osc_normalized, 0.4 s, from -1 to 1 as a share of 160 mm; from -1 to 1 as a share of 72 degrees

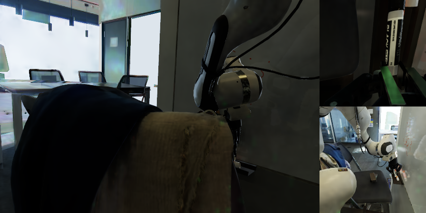R 456 -304 160, -2 -27 -96, 14 -95 27, 21. Camera 103 403 439, 71 -68 -15, -69 -73 5

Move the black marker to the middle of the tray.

[0.006, -0.007, -0.022, -0.006, 0.018, -0.001, 1.00]
